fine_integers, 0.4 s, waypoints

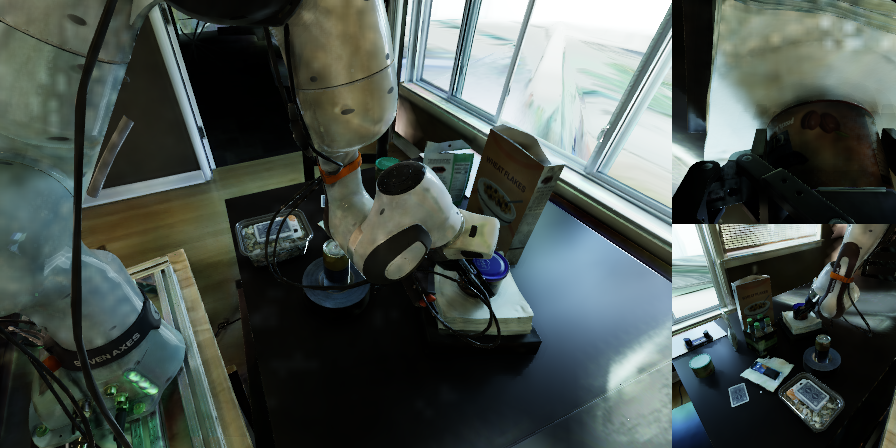R 611 -172 99, 55 -15 -82, 27 96 0, 82. Camera 152 -407 626, 38 66 -65, 86 -51 -1
61111,-17180,9887,3409,25131,-1092,8228

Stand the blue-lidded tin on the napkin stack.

60271,-16923,10602,3407,25122,-1092,8820
